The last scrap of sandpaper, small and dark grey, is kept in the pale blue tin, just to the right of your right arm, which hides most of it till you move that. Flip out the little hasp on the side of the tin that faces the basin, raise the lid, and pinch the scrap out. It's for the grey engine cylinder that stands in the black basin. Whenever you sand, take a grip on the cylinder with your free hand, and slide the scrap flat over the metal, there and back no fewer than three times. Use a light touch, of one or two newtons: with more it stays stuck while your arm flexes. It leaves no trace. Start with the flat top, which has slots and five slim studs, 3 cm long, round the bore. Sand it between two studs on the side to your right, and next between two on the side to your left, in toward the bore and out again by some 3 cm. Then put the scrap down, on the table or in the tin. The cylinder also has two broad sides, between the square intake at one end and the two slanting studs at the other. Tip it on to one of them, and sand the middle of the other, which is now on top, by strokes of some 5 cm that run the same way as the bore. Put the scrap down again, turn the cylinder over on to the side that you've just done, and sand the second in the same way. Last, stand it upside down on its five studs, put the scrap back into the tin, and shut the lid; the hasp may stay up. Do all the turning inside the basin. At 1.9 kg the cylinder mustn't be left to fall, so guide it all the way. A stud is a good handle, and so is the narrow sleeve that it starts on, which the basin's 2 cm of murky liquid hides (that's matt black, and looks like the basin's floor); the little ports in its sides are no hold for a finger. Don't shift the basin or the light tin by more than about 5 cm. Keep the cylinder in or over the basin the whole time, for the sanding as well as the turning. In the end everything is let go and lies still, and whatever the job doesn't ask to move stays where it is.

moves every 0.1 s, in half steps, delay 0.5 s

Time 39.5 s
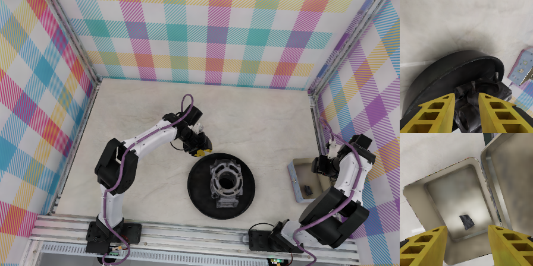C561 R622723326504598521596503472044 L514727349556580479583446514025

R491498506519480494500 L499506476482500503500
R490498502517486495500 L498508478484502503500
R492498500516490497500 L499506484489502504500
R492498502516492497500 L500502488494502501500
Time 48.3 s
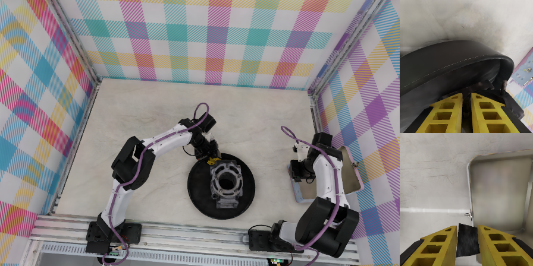C561 R599728325503599512600498496021 L524736343554578468584450520008

R446438492522534479500
R447436490525536481500
R451436487527534482500
R452432485534534487500
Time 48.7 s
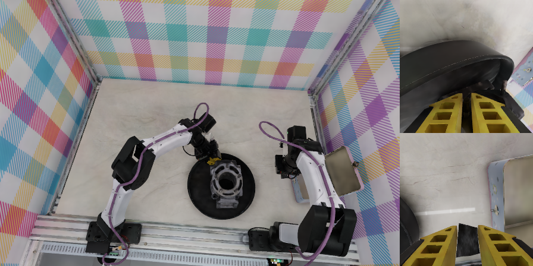C561 R585724327510599511599491487021 L524736343554578468584450520008

R452432483538534488500
R453432481539532492500
R450430485542528498500
R451434491542522504500
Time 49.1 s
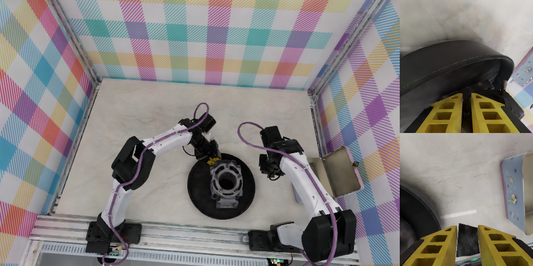C561 R571720327519597515597485480021 L524736343554577468584450520008

R456436494542518508500
R471442499536516509500
R481456496530512506500
R489466494523506504500
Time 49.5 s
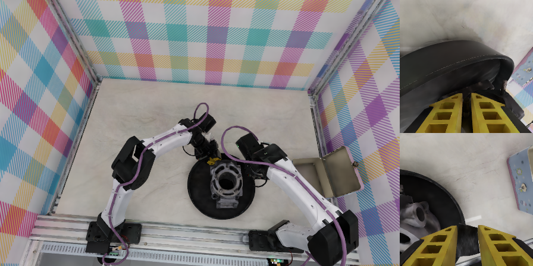C561 R558715324523594526595485471021 L524736343554577468584449520008

R490474492520502500500
R497478493516502501500
R501482494516502499500
R505486495514502497500
